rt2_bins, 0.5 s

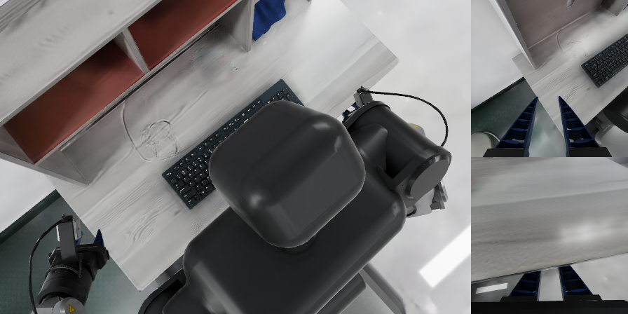R 135 -466 -72, 75 -11 -65, -15 -99 0, 25. L 284 320 199, 51 -36 -79, -57 -82 0, 38. Camera 48 69 1246, 14 -12 -98, -66 -75 0

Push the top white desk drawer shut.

0 136 128 128 128 128 128 195 128 128 128 128 128 128 159
